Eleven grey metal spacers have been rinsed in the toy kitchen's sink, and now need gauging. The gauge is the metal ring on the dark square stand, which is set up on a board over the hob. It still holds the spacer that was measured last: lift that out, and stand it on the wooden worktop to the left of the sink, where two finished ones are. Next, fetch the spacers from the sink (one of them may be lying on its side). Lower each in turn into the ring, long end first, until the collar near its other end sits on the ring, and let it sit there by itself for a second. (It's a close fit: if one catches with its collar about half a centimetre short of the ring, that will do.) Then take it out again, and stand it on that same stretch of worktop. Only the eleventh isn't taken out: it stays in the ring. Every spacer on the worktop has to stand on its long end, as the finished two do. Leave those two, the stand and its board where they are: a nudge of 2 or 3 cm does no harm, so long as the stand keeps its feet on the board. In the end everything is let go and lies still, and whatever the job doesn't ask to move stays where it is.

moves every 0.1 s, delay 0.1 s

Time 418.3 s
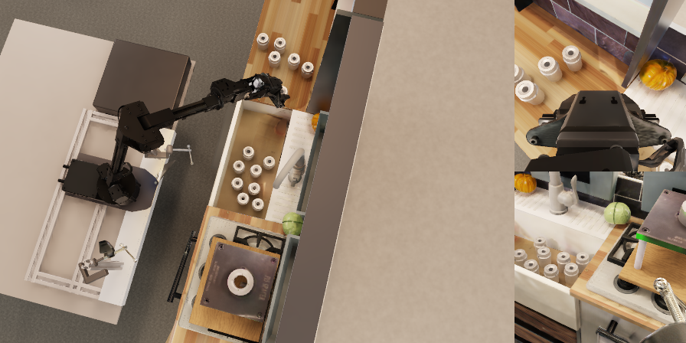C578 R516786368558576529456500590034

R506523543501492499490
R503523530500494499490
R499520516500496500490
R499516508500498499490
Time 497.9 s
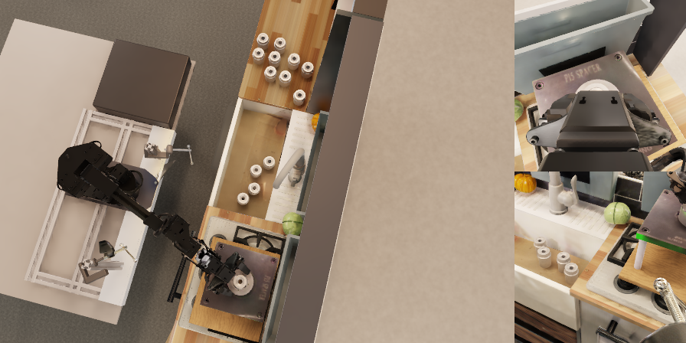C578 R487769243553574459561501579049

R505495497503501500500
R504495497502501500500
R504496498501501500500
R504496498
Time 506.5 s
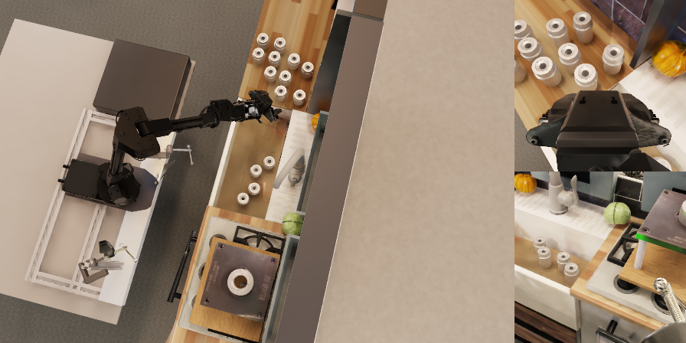C578 R508794358550576541439498580047

R495511449501505501500
R494513446501505502500
R492514444502505502500
R489518438502505503500
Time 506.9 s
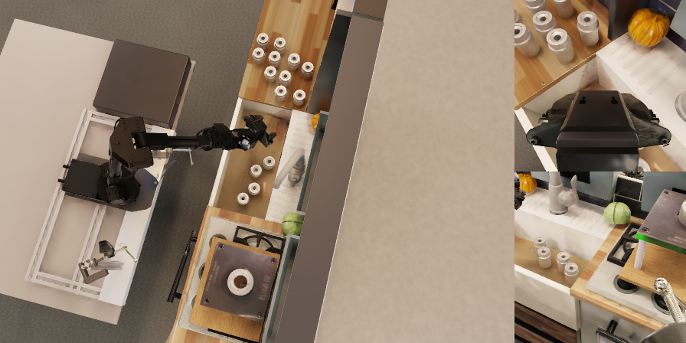C578 R504799342550576542439497579047

R487521432502505503500
R488522431502506502500
R488523432502506502500
R490526445502506503500
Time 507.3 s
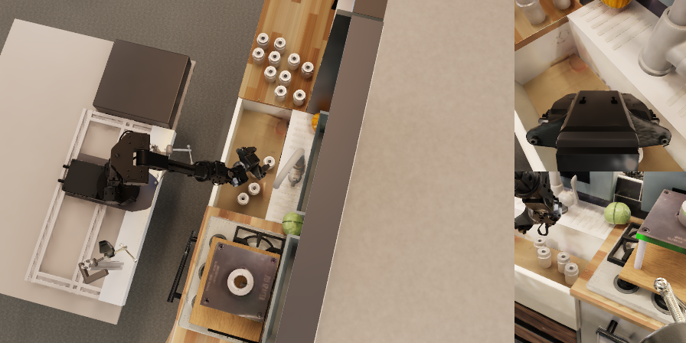C578 R499806319550575543438496578047

R492529457502507503500
R495525475502505502500
R497520486502504502500
R498511492501503502500
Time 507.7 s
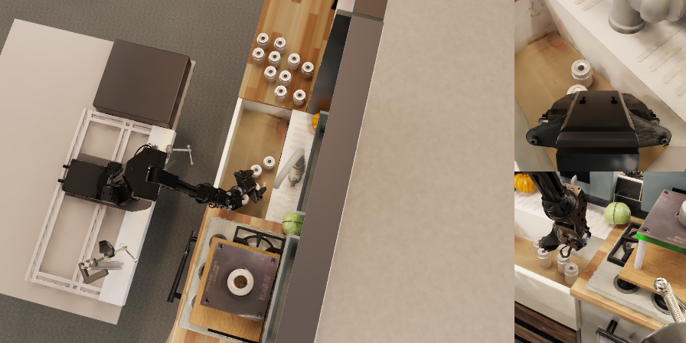C578 R498815310551575542441495580047

R498505492
R500502492
R500502492
R499501492
R499502492
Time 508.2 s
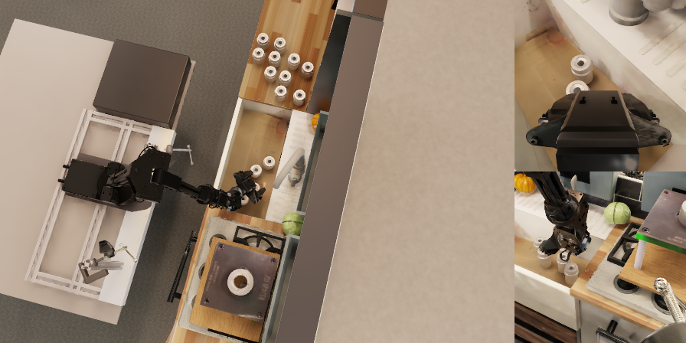C578 R497816310550575542441494581047

R500501494
R500501496
hold
hold
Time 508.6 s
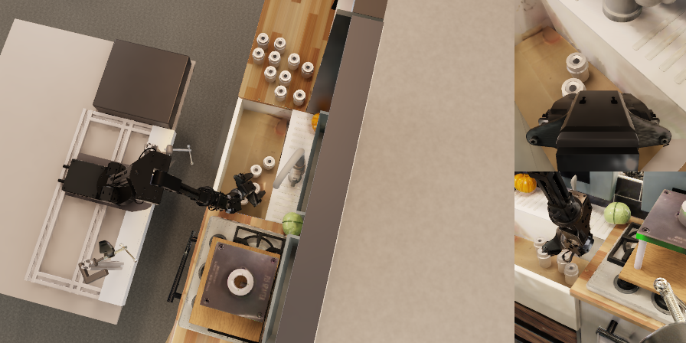C578 R497817309551575542443494582047

hold
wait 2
R499506500
R499512500
R500514500
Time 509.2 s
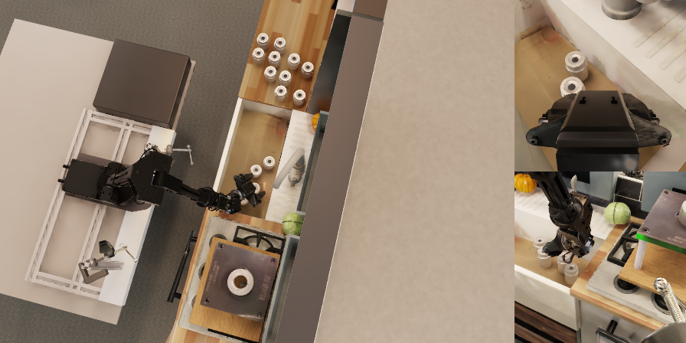C578 R497819308551575541443494582047

R500514500
R500508500
R500503500
R502499500
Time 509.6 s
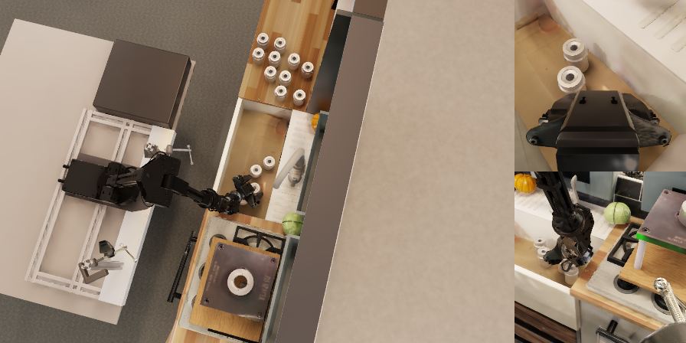C578 R496823309550576542443492582047

R502498500
R502498499
R502499499
R502499500
R501499500
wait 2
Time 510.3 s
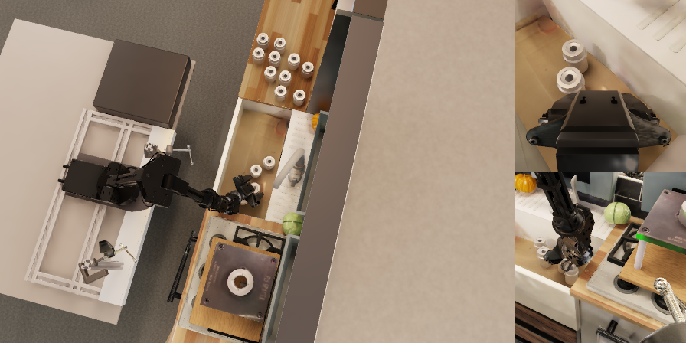C578 R496823309550576542443493582047

R501499500500500499460
R500500500500499499460
R500500500500499500466
R499500500500500500467
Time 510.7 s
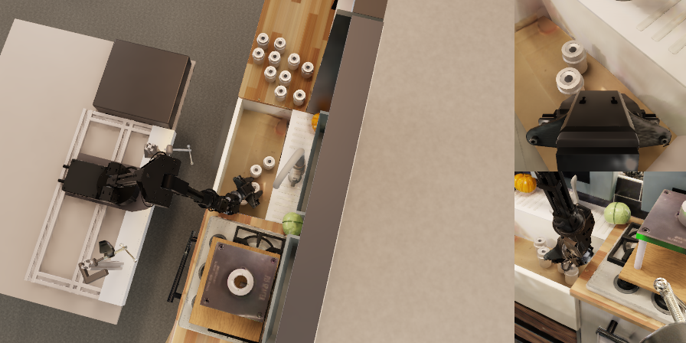C578 R497822308551575542443493582034

R500499501500500500467
R500500500500500500467
R501487499
R501475497499501500490
R501463497
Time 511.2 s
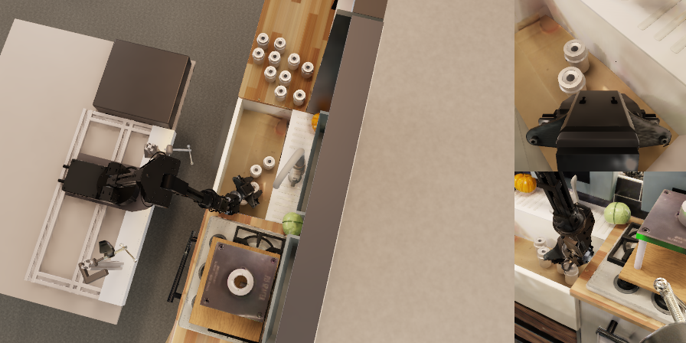C578 R496820309548576543442491581034

R503454498498502497490
R502446489498509497490
R500440480498514497490
R499438472497518495490
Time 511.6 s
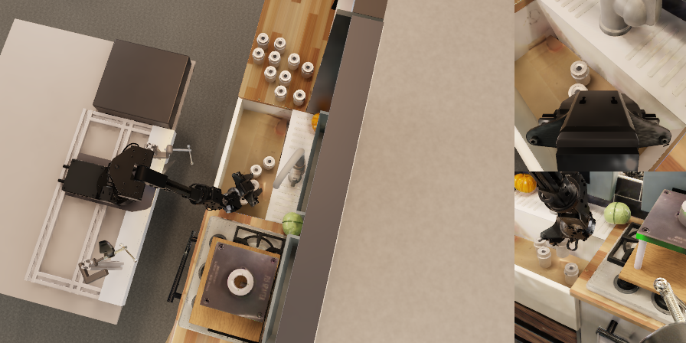C578 R496802306551577537451491587034

R499441467497521495490
R498445466497523495490
R497449466497523496490
R499447464497524495490
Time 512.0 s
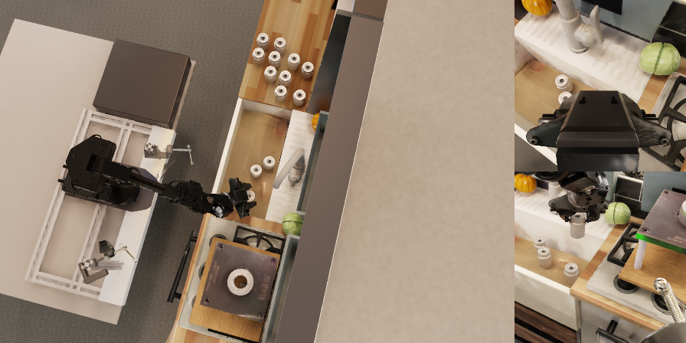C578 R493787295558579520476493597034

R499447462497525494490
R497446457496526494490
R496446452496528495490
R495449444496530494490
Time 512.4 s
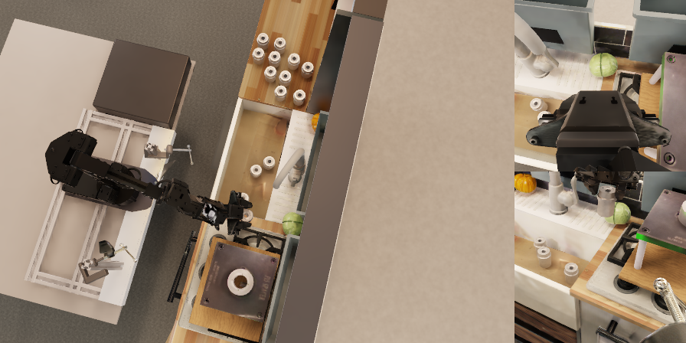C578 R492767277562578492517497599034

R494452439495529494490
R493465438496525496490
R493476438497522497490
R493494447499518498490
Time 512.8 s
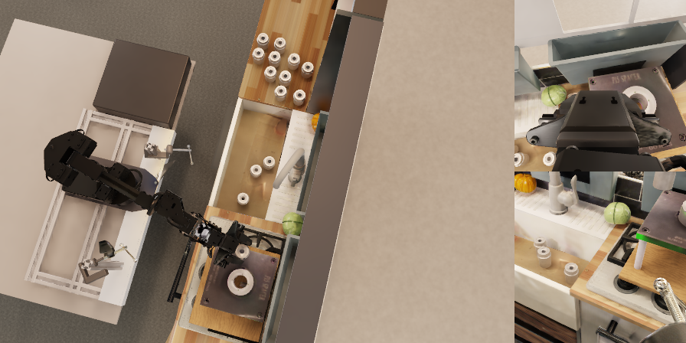C578 R490753254558574466550501587034

R494506456499513498490
R498512476499507499490
R501510490498504498490
R502504498
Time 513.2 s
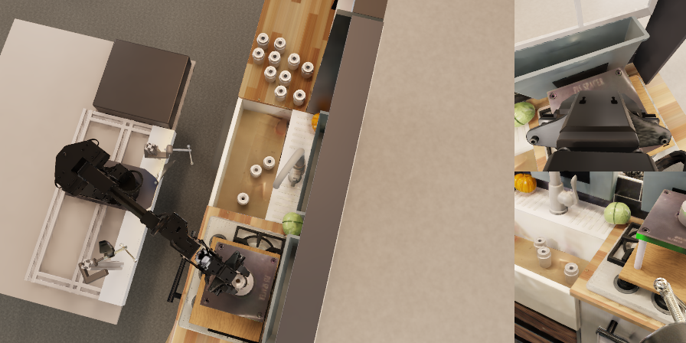C578 R488757244553575460560501580034

hold
R502497501
R502497500
R502497501
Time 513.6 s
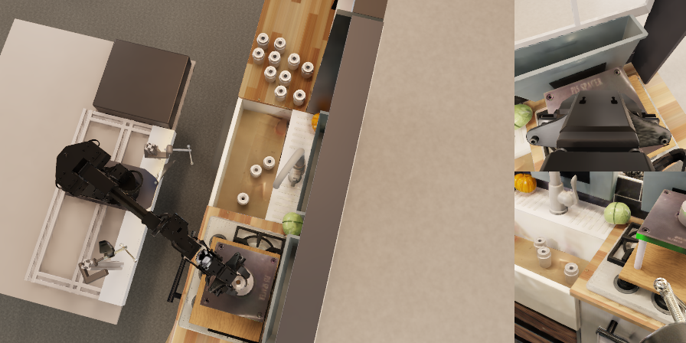C578 R488759243553575459561501580034

R502497501
R501497501
hold
R501498501
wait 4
R500503501501499499490
R500507502
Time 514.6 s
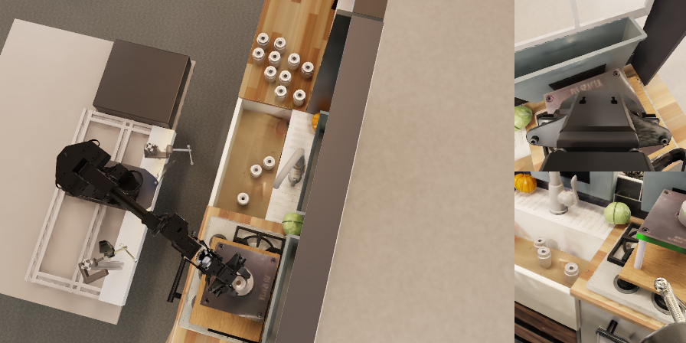C578 R488759243554574459561500579034

R500511503502500500490
R499512502502500502490
R498513502503500502490
R498516502503500503490
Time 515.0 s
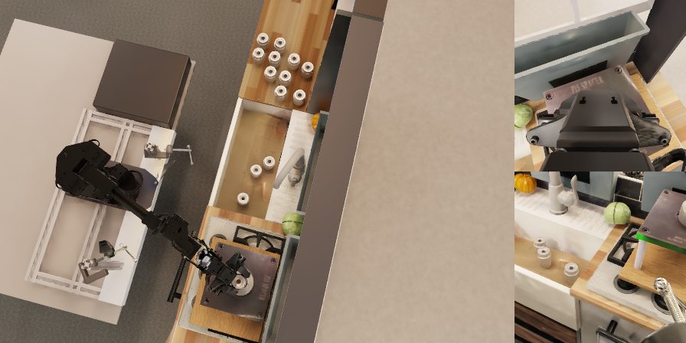C578 R488761243554574459561500579034

R498517501503500503490
R498519501503500503490
R497523502503500503490
R496526503503501503490
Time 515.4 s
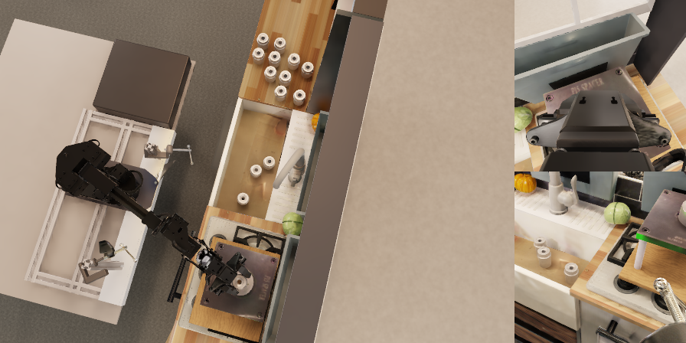C578 R489762243556572458561499579034

R496526503504501504490
R496522503503500504490
R496516503502500503490
R496513503503500503490
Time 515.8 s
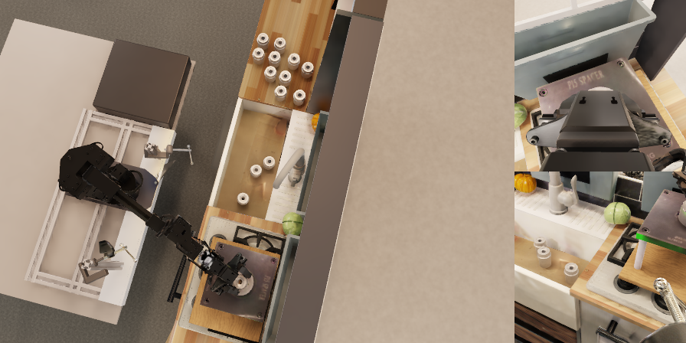C578 R489768243555573459561499579034

R496512503503500504490
R496511503503500504490
R497510503503500504490
R496511503503500504490
R496509502503500503490
R497507503502500502490
R498506502
R498505502
R498505502
R498504501
R498504501
R498504501
R498504501
R498503501
R498504501
R498504501
R498504501
R498504501
R498504501
R498504501501500502517
R498504501501500502517
R499504501501500501515
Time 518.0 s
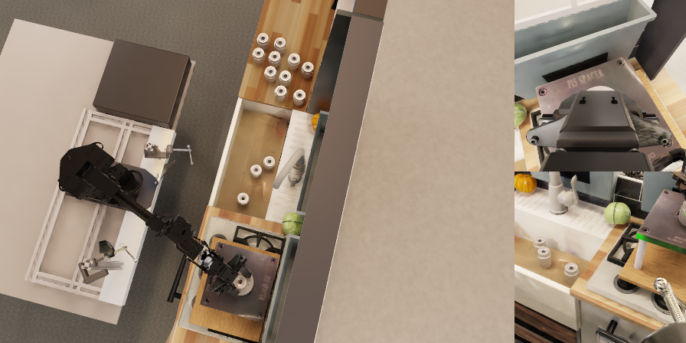C578 R488769244553575460561499579047

hold
hold
hold
hold
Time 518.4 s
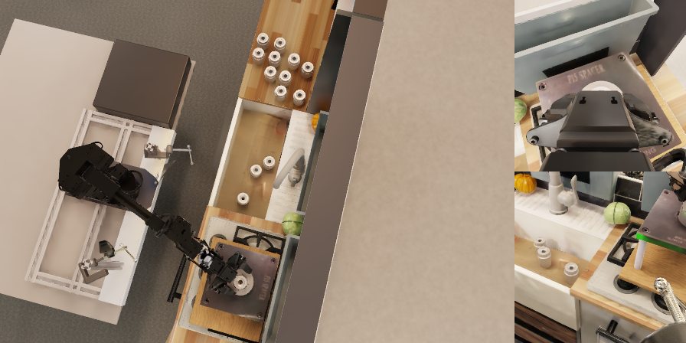C578 R488769244553575460561499579049

R503496498
R506490496499500498500
R506492496500500499500
R505493496501500500500
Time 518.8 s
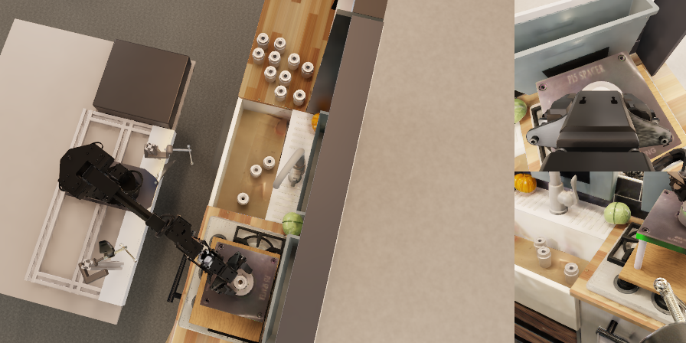C578 R488769244553575460561499579049

R505493497
R505494497500500499500
R504494497
R504494498
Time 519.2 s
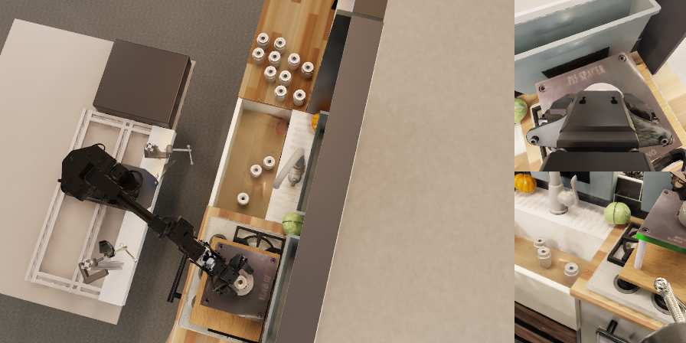C578 R489769244551577462561499579049

R504493498
R502495498
R501496498
R501497499
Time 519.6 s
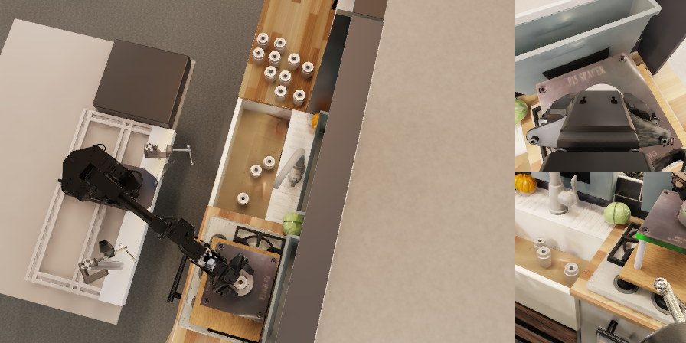C578 R489769243551577462561498579049

R501498499
R501498499
R500497499
hold
R500498500
hold
R500499500500500500460
R500499500500500500460
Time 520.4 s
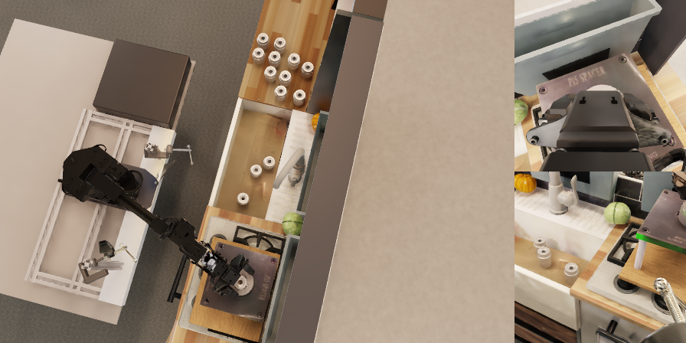C578 R489769243551577462561498579043

R500499499500501500464
R501499501500500500467
R501500501500499500467
R501500501500499500467
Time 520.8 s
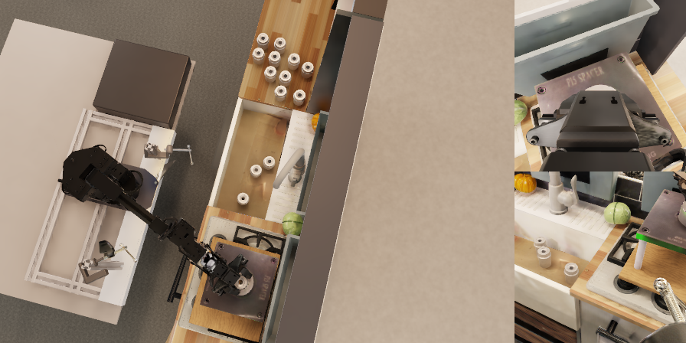C578 R489769243551577462562498579034

R501488501499500499490
R502477500497499498490
R501472500497499498490
R501469500497499498490
R501466503497498497490
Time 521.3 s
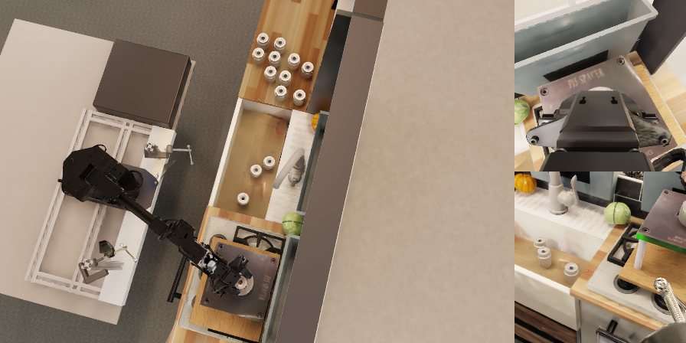C578 R489764243550578463561498579034

R501466506497498497490
R502474527497495497490
R504482547497492496490
R506494567498487497490
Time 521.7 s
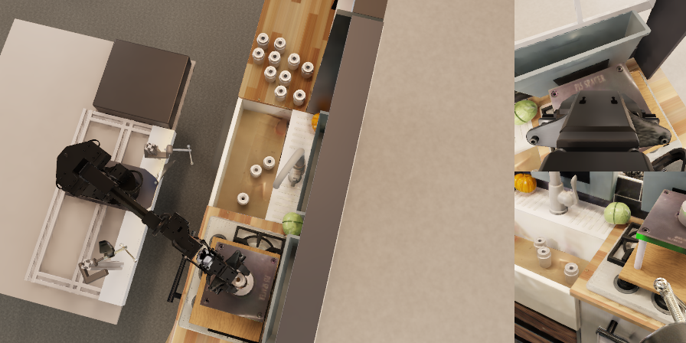C578 R488756250552577463559499581034

R508503575498484498490
R508508577498482497490
R508510578499481497490
R506510578499480497490
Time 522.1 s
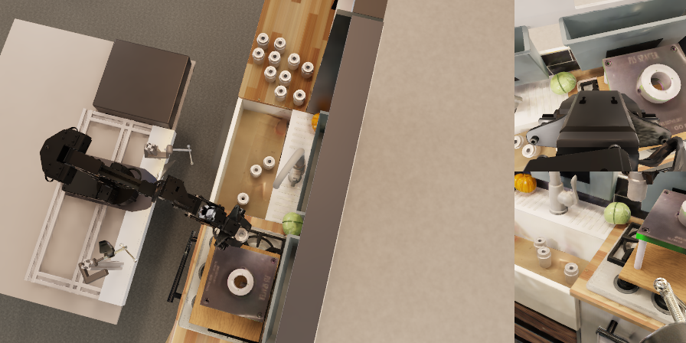C578 R490762276557578474543499590034

R506510578499478497490
R505511578499478497490
R504512579499477498490
R503513580500476498490
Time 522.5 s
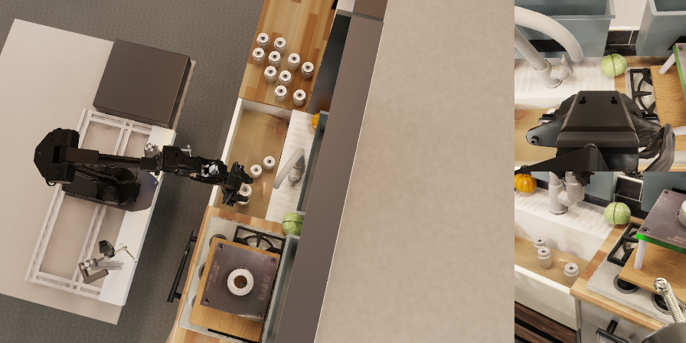C578 R492767299562577486523499597034

R503516580500477498490
R501518579500477499490
R500517579500476500490
R501515579500477499490
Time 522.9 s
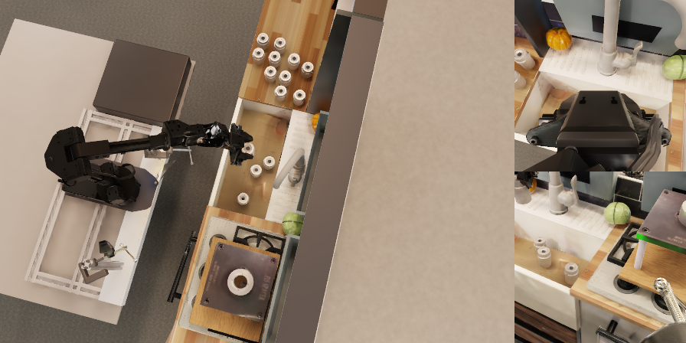C578 R493774326564577503496500600034

R502514579500479498490
R501515579500480498490
R499516580501480499490
R498516577501481499490
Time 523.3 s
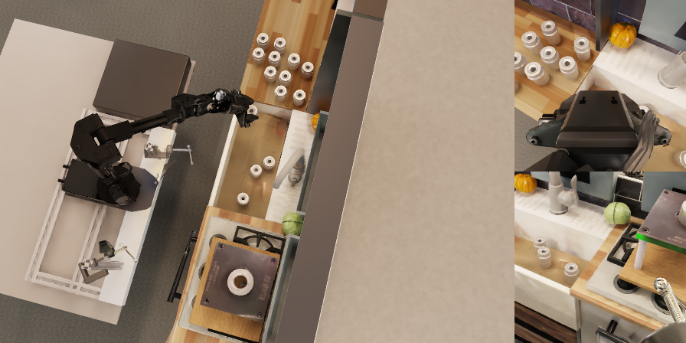C578 R496782357561577519470500595034

R498516574501483499490
R497518567501486499490
R497520561501489499490
R497521545501491499490
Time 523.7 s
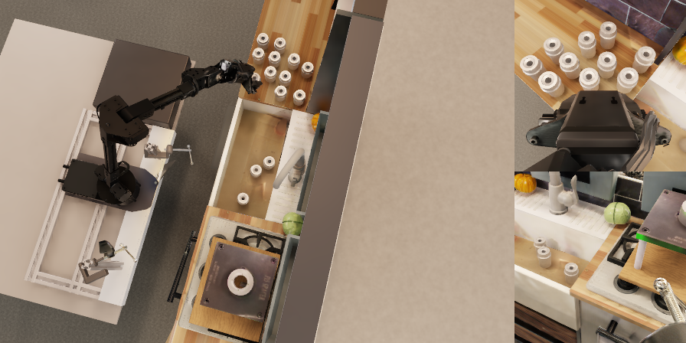C578 R498789381557577529454500589034

R497522532501493499490
R497521516500496499490
R497517509
R496506507
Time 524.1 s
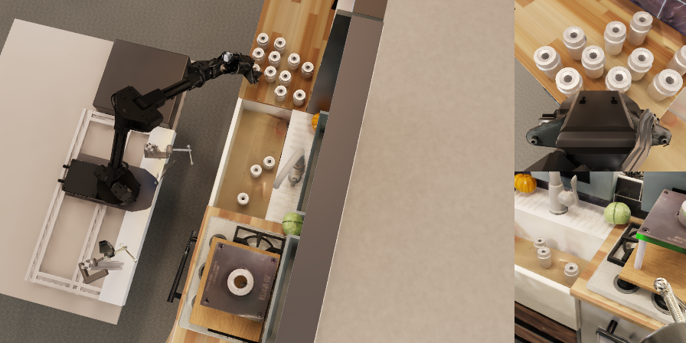C578 R498799387556577531451501587034

R496500506
R496497506
R496497505
R496497505
R496497506
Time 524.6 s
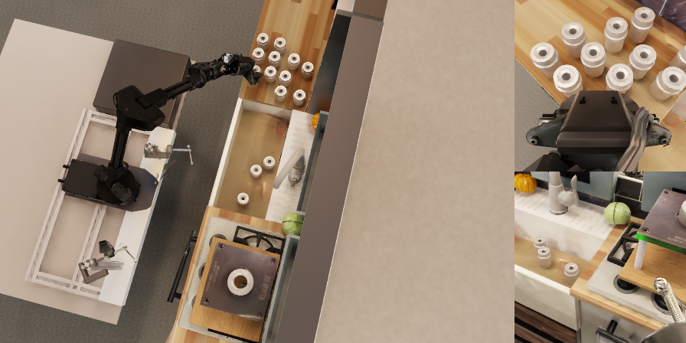C578 R498800387556577531451501587034

R497497505
R498497503
R500497502
R501498500
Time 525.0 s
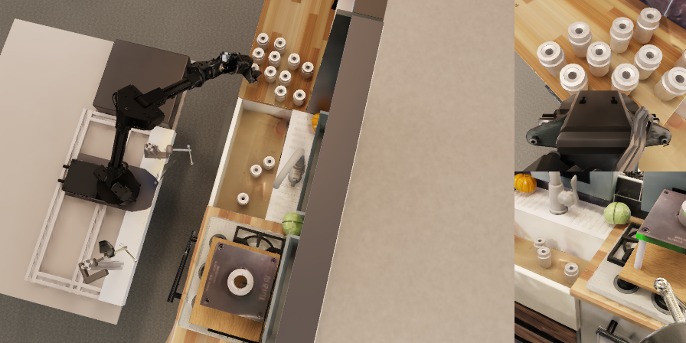C578 R497799388556576532449501586034

hold
R500498501
R501498500
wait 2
R500499500500500500515
R500499500500500501515
R500499500500500500513
R500503499
R499506498
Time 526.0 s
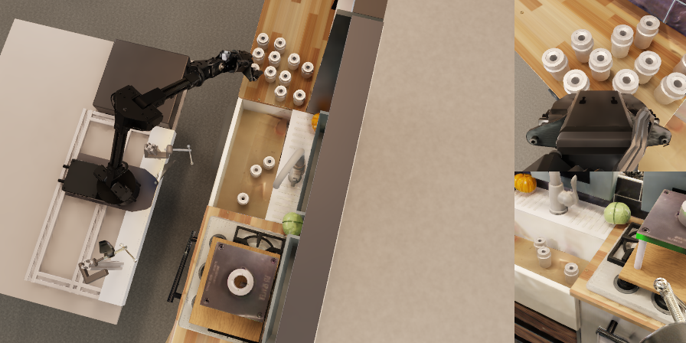C578 R497797389557575534449500586047

R499505499
R499504499
R500491498
R501479496500501501500
R501478484
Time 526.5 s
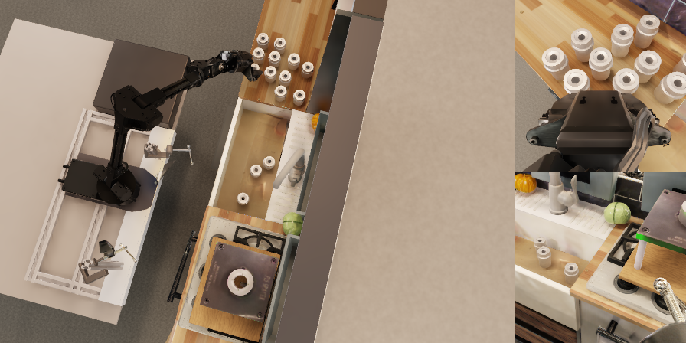C578 R496797388556576533449500586047

R502477474501499500500
R504491456
R508507441501501500500
R510511442
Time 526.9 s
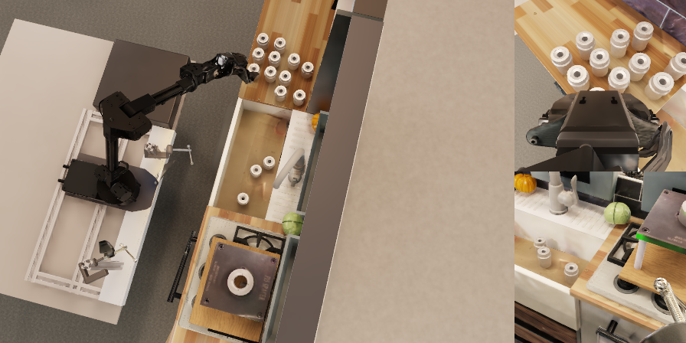C578 R493791382553576538443499582047

R510509450501504501500
R508506462
R507507466500503501500
R506506469
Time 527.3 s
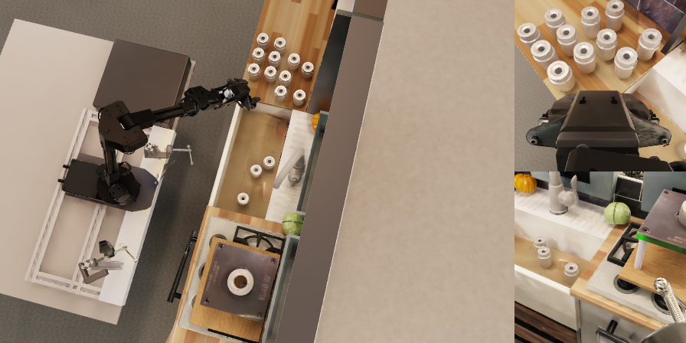C578 R494795366552576540441498580047

R505506470501503501500
R505505471501502501500
R505506470501503502500
R505507467501502502500
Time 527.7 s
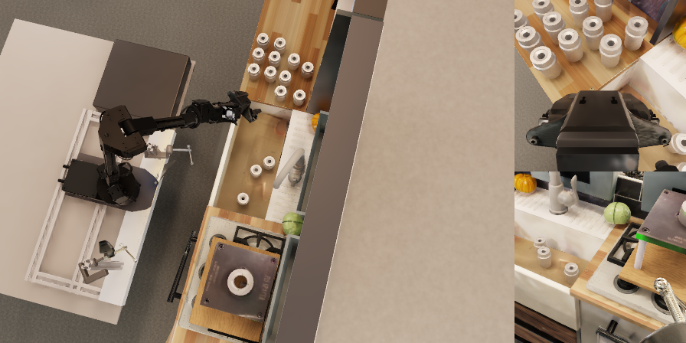C578 R495797360551575542440497580047

R504510464
R505514452501502502500
R504518442501501503500
R504522432501502503500
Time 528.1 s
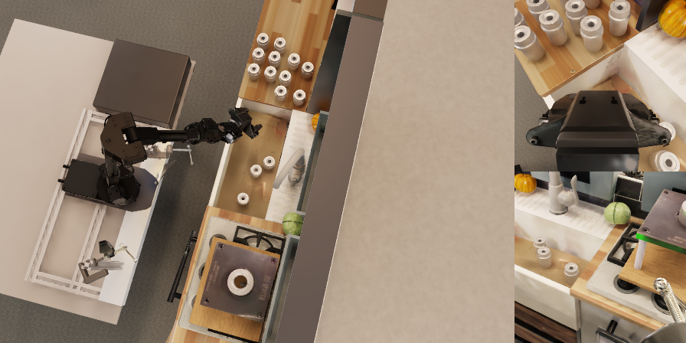C578 R495801348549575545436496576047

R504523427502502502500
R505528437502504502500
R505530448501505502500
R501527470501504503500
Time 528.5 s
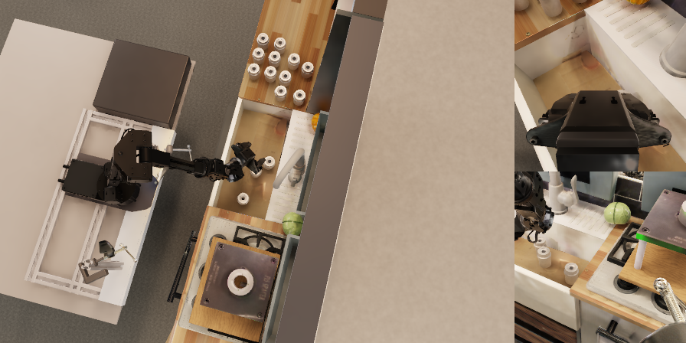C578 R497811326547575547433496574047

R501522484501504502500
R500512492
R500506493
R501501494
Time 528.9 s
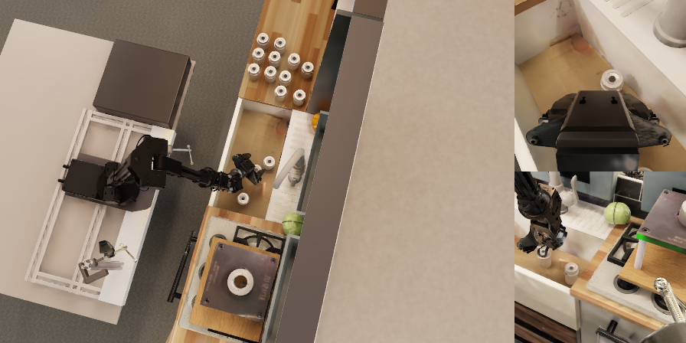C578 R496816323546576546435494575047

R501501494
R501501493
R501501493
R501501495
R500501497
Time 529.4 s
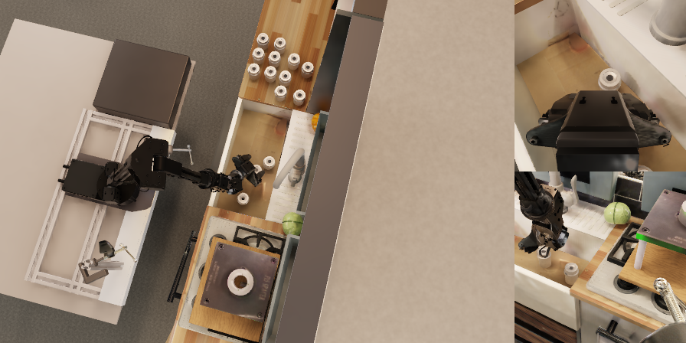C578 R497816322547576546436494576047

hold
hold
hold
R504506500
R507512500
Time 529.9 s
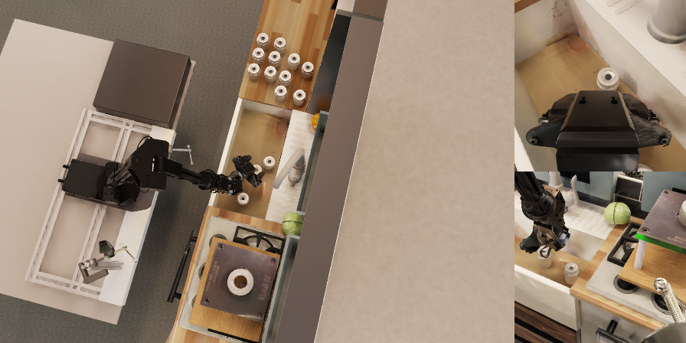C578 R497817322547575546436494576047

R505515501
R501515502
R500509502
R500504501
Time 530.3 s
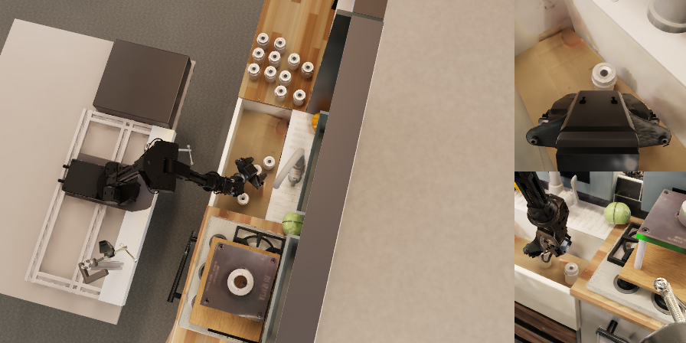C578 R498822321547576545437493577047

hold
R501499502
R501499502
hold
R501499501
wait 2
R500500501500499500460
R500500501500499500460
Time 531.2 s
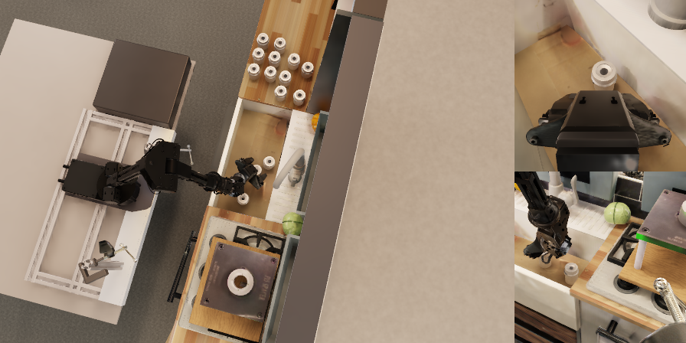C578 R498822321547575545436494577034

R501500501500499500466
R500500500500500500467
R500500500500499500467
R501487498500501500490
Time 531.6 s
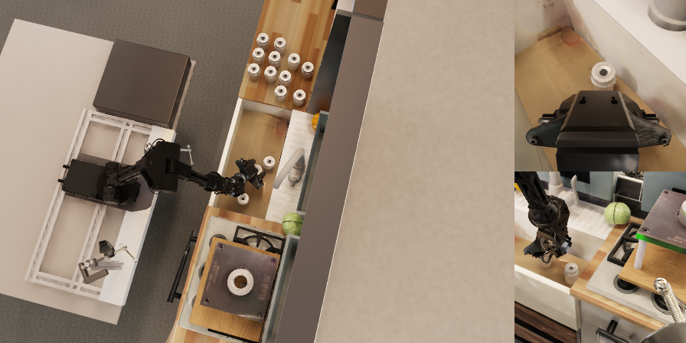C578 R498822322547575545436494577034

R501473497499501499490
R500456488498507498490
R502441481499512496490
R500437471499517496490
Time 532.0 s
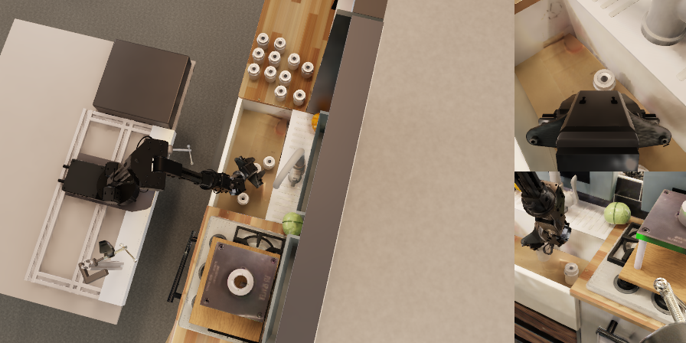C578 R498810320548576543441493580034

R499439463498520496490
R498444460498521496490
R498448460498522496490
R497451460498523496490
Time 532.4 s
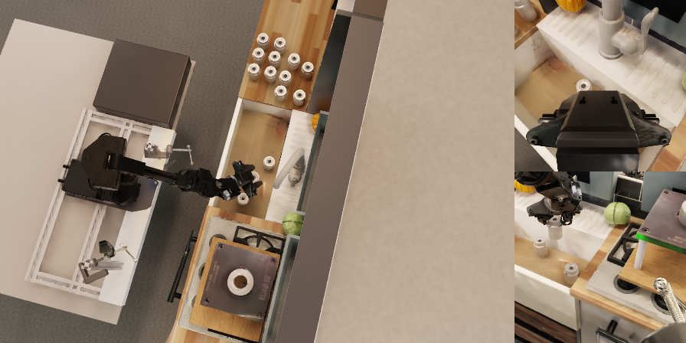C578 R496793309556577529461493592034

R496453460498523496490
R498450456497525494490
R498448453497526494490
R496447445497529494490
